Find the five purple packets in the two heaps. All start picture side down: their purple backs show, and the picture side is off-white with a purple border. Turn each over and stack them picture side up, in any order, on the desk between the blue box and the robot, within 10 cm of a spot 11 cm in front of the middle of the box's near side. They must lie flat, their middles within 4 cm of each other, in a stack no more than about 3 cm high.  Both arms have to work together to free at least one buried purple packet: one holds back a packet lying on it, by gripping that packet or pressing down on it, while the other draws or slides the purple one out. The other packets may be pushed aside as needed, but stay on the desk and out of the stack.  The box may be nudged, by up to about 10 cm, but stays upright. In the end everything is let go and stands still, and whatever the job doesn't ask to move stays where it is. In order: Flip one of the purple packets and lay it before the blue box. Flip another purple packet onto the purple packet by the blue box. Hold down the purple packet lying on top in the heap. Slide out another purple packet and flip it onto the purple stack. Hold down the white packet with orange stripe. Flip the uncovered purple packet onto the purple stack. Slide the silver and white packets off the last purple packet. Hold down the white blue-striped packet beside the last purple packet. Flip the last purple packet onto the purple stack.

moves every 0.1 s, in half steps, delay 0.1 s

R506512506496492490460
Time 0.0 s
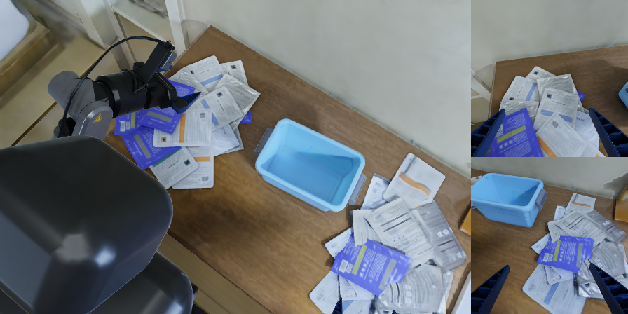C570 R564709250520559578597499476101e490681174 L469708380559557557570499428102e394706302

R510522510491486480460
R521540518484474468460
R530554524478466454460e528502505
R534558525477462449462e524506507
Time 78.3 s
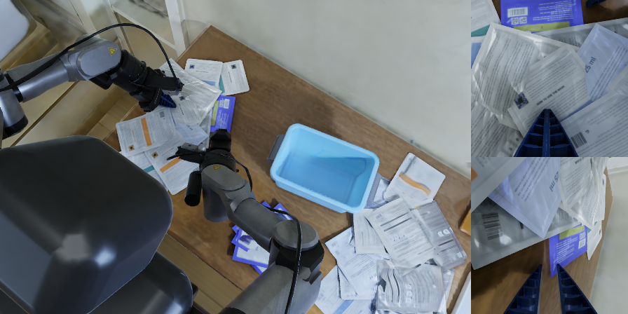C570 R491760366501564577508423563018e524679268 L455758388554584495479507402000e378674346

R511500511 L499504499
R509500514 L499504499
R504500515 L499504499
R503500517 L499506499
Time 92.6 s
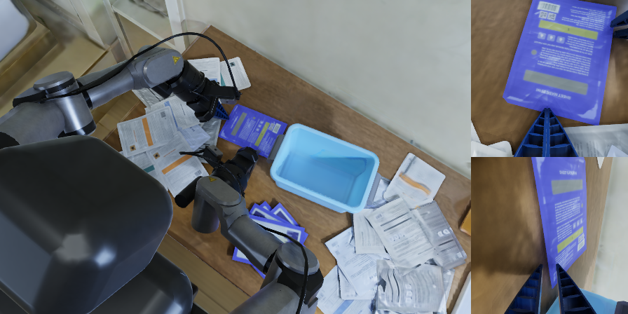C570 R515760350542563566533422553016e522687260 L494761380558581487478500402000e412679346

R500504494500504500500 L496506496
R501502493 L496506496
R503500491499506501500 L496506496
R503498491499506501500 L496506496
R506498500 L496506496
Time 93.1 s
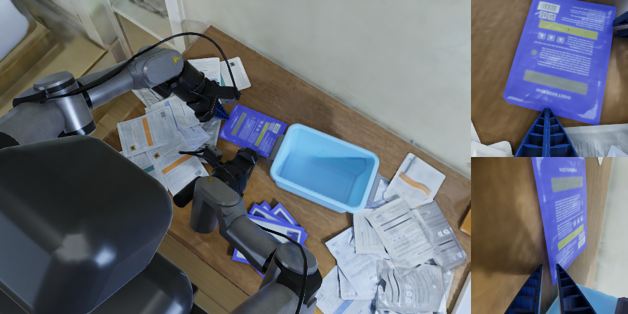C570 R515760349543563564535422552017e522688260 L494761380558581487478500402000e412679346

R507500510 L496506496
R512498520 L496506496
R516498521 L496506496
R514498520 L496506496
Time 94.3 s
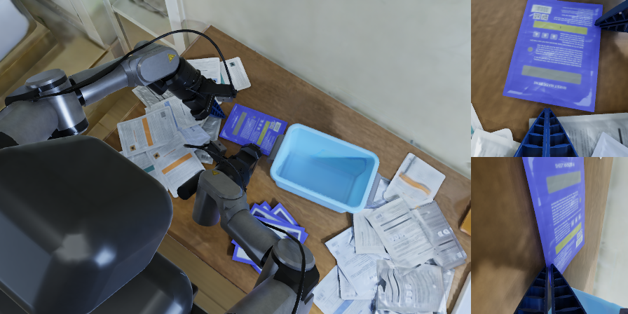C570 R518761353544564563536423553003e521687262 L490757380556581486478499402000e407678347

R499458516 L455426526
R493444521 L465440522
R489440523 L475456517
R481430523 L490476507
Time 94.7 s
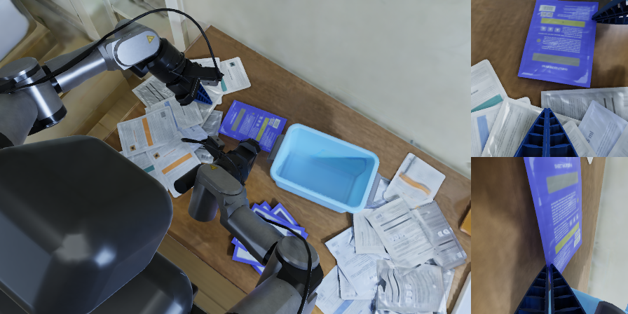C570 R516754354544564563536423553002e522685263 L481745384556582487478499402000e397674350

R475422520 L500488506
R469414517 L504494501
R465412516 L503494500
R470428513 L504492499
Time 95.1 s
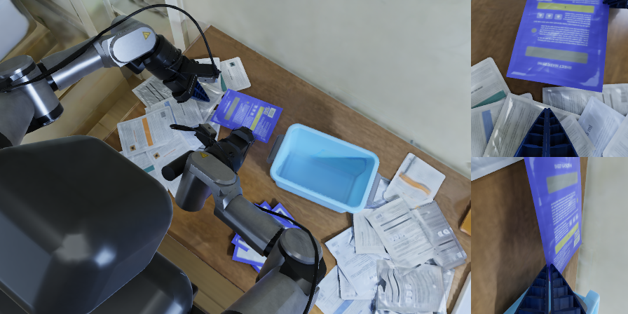C570 R511740356545564562536423553002e523682266 L480744385556582487478499402000e396673351

R478446512 L506492500
R492470509 L503494503
R497482509 L501496501
R501490504
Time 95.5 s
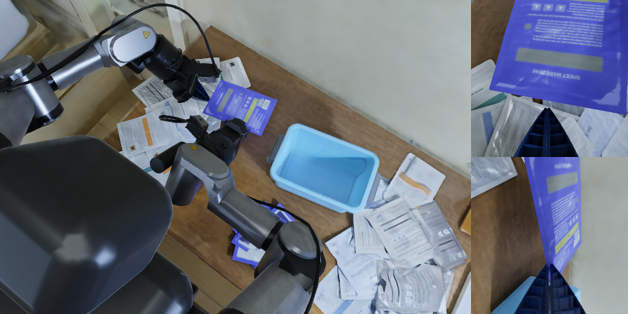C570 R508733357544564563536423553002e522680269 L481743385557581487478499402000e396673351

R501490504
R501490504
R501490504
R501492504
R500496503
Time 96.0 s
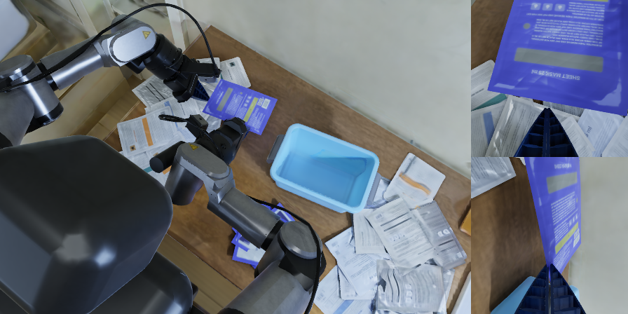C570 R508732357544564563536423552002e522680269 L481743385557581487478500402000e396673351

hold
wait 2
R501498493499502513499
R501496484496504524499
R505494469494510544499
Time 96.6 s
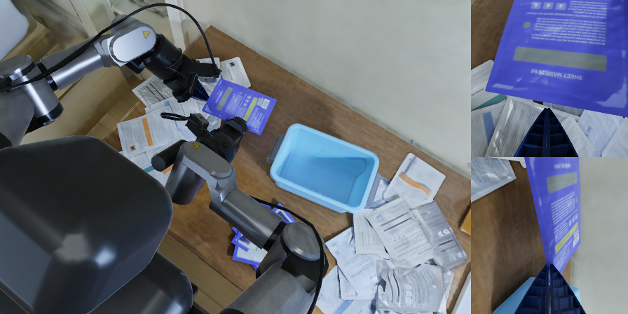C570 R508731357541566563541425553002e524680267 L481743385557581487478499402000e396673351

R504492459492512560499
R508486455492514565499
R509484453491514567499
R511480449488514567499
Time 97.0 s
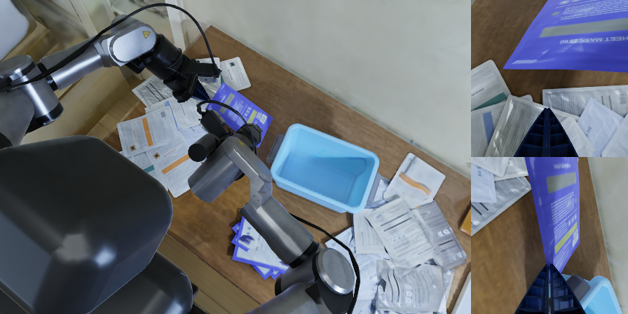C570 R507730348513582555571453553002e534678257 L481743385557581487478499402000e396673351

R512478445485512567499
R512474442484510565499
R516474440483512564499
R516474432480512564499
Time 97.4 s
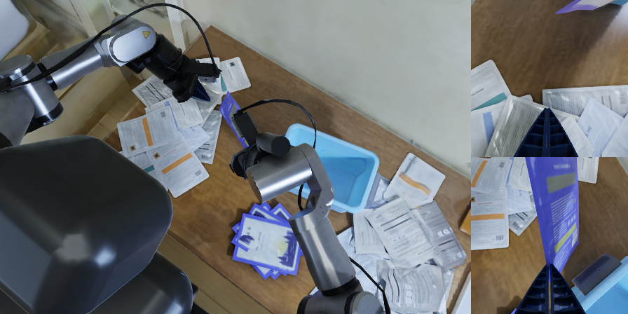C570 R507724336474585545586500550001e543675244 L481743385557581487478499402000e396673351

R516474426477512564499
R517474419471510561499
R517474413467510560499
R517476408461512554500
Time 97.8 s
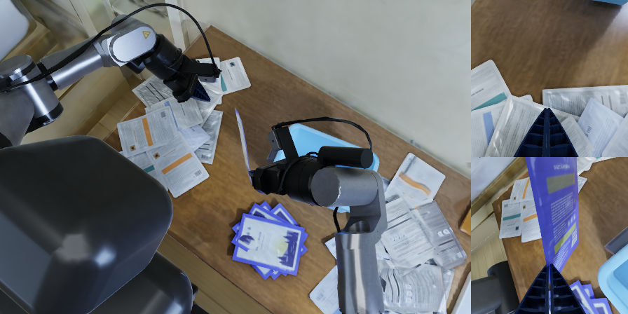C570 R508718320439572533578547541001e546674233 L481743385557581487478499402000e396673351

R517482399455512552500
R514496394450516543500
R514510391445520536500
R513534392445526528500
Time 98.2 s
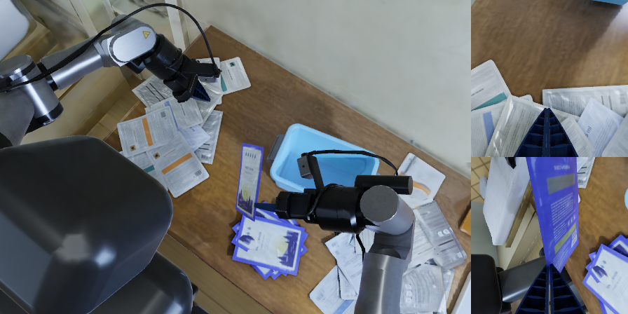C570 R510714299419555519558581512001e547673226 L481743385557581487478499402000e396673351

R513554398444530521500
R509566422458524512500
R505570446472518506500
R519568466487512499500e497502486
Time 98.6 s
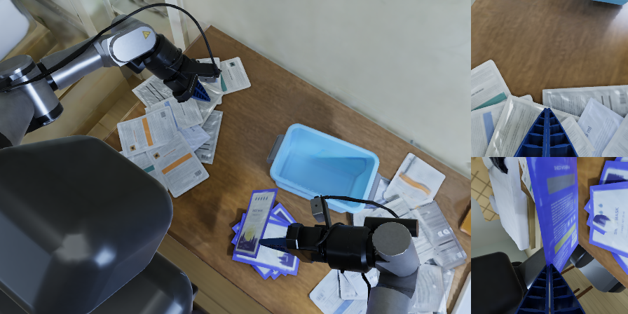C570 R513725282415551516547585476001e545673216 L481743385557581487478499402000e396673351

R535566475497506494500e500500497
R555570475503506483500
R563576475507508476500
R553580474507508476500
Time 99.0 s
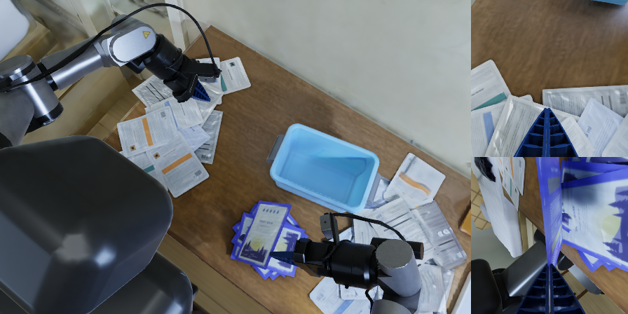C570 R522738277421558520552581474001e545674214 L481743385557581487478499402000e396673351

R544578478507510476500
R528566485507508482500
R515556487504504487500
R507538493501504493500
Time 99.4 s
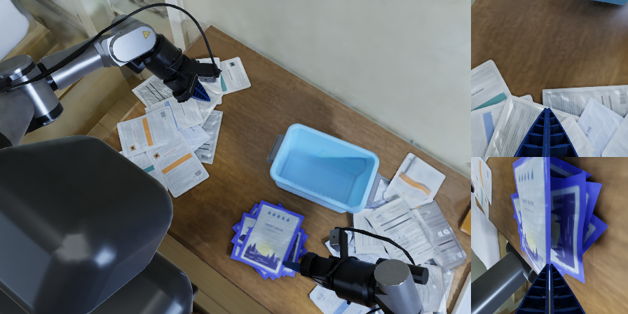C570 R530753274432568528563573476001e543675210 L481743385557581487478499402000e396673351

R503526494
R500514494499500499514
R497504497500500500510
R497496500500500500510
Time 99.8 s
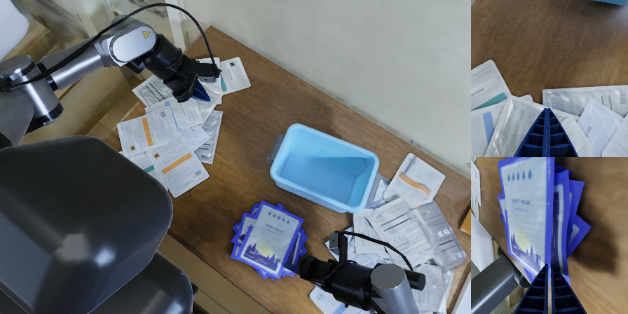C570 R531757273434569529565572475007e542677209 L481743385557581487478499402000e396673351

hold
hold
hold
hold
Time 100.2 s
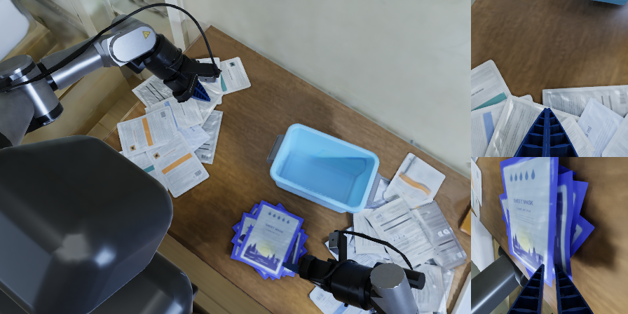C570 R530756273434570529565572476013e542676209 L481743385557581487478499402000e396673351

hold
R511496494500500500506
R520492491500500500506
R535468490
R544444489
R549418498517500483500
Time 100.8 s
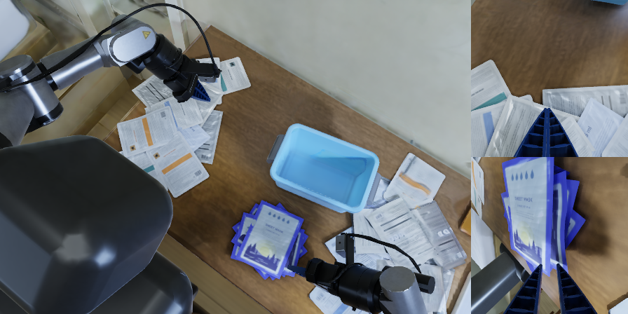C570 R535752271434569528565572475018e543673207 L481743385557581487478499402000e396673351

R548402508531498468500
R548394502539494454500
R552392501542494446500e469424394
R558410486536494440500e452440400
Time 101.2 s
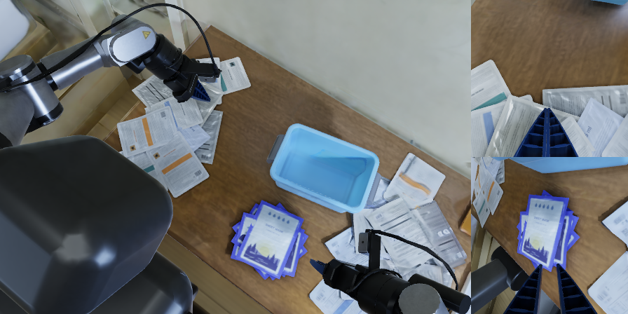C570 R546731274452575545582556493018e543660193 L481743385557581487478499402000e396673351

R565430476530496437500
R551468471518498450500
R535498473508498463500
R515506484504498482500
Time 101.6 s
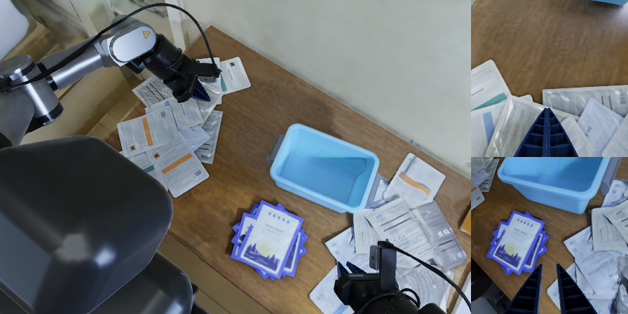C570 R558720270482579559598520504018e534652178 L481743385557581487478499402000e396673351

R503502494
hold
hold
hold
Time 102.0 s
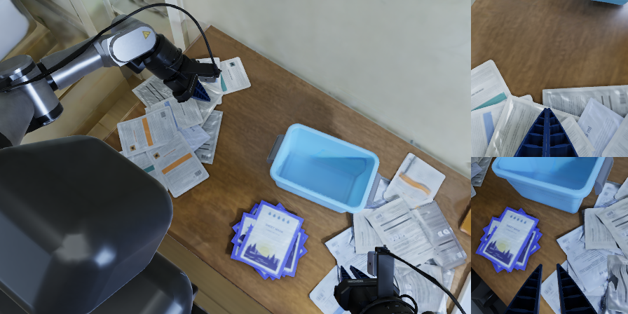C570 R559721269486579559599515505018e531652175 L481743385557581487478499402000e395672351

R500500500500502500517 L492486503501500501530
R500500500500502500517 L486472506501500501530
R500500500500500500532 L480458509500502500540
R500500500500500500524 L477452506500500500534
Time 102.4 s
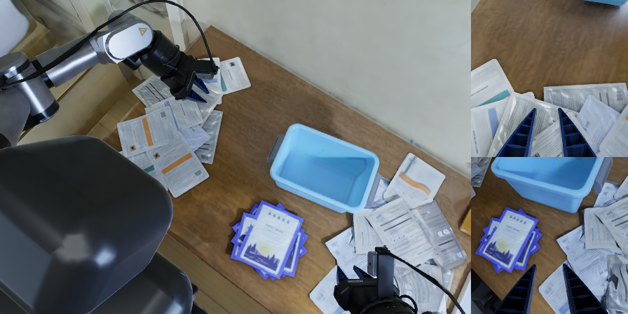C570 R559721269486579560599515504039e531652175 L479739386556582487478500402032e393671352

R500500500500500500535 L476450507500500500540
R500500500500500500523 L477450506500502500537
R500500500500500500534 L479456507500500500534
R500500500500500500524 L483460506501500499520
